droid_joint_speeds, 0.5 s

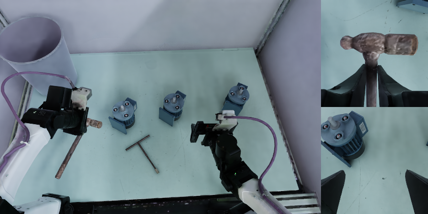R joints 27 57 22 17 15 16, 310 -186 147, 94 18 -29, 14 -98 -17, 90. L joints -6 75 60 -48 5 6, 281 264 138, 44 -15 -89, -24 -97 4, 16. Camera -41 -21 926, 47 0 -88, 4 -100 2

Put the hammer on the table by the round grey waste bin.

[0.00, 0.00, 0.00, 0.00, 0.00, 0.00, 0.00, 0.26, 0.07, -0.10, 0.18, -0.24, -0.38, 1.00]
